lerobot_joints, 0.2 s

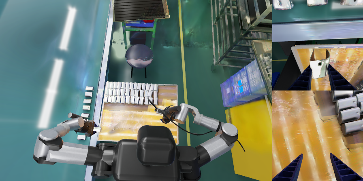R joints -54 -74 61 -127 -74 58 -99, 299 -142 104, 10 39 -91, 97 -26 0, 62. L joints 11 117 -35 -119 128 29 14, 171 378 84, -1 -25 -97, 100 -3 0, 34. Camera 68 48 1319, 34 2 -94, 4 -100 -1
{"right_j1.pos": -53.6, "right_j2.pos": -73.8, "right_j3.pos": 60.9, "right_j4.pos": -126.9, "right_j5.pos": -73.8, "right_j6.pos": 57.9, "right_j7.pos": -99.4, "right_grip.pos": 60, "left_j1.pos": 10.7, "left_j2.pos": 116.6, "left_j3.pos": -35.3, "left_j4.pos": -118.6, "left_j5.pos": 128.2, "left_j6.pos": 28.9, "left_j7.pos": 13.6, "left_grip.pos": 33}

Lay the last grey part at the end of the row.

{"right_j1.pos": -53.6, "right_j2.pos": -73.8, "right_j3.pos": 60.9, "right_j4.pos": -126.9, "right_j5.pos": -73.8, "right_j6.pos": 57.9, "right_j7.pos": -99.4, "right_grip.pos": 61, "left_j1.pos": 9.6, "left_j2.pos": 117.7, "left_j3.pos": -39.3, "left_j4.pos": -117.0, "left_j5.pos": 133.6, "left_j6.pos": 28.1, "left_j7.pos": 20.5, "left_grip.pos": 26}
